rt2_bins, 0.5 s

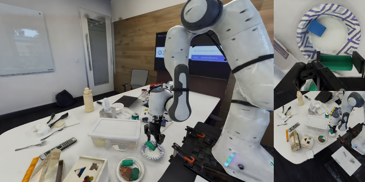R 352 75 103, 0 -1 -100, -99 13 0, 59. Camera 85 557 621, 61 -72 -32, -76 -65 3

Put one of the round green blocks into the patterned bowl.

0 130 126 126 128 128 129 201
